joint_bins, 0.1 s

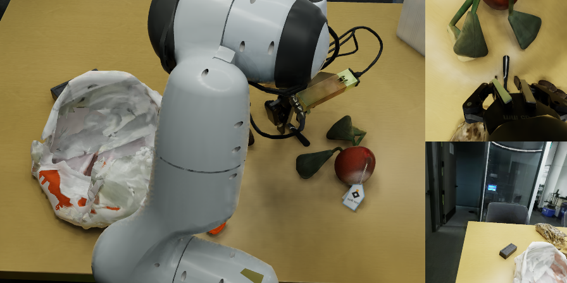R joints -14 20 -2 -121 0 143 -54, 555 -164 16, 0 -1 -100, -62 79 0, 50. Camera -393 -77 967, 68 7 -73, 9 -100 0

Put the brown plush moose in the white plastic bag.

128 124 128 129 128 122 127 227
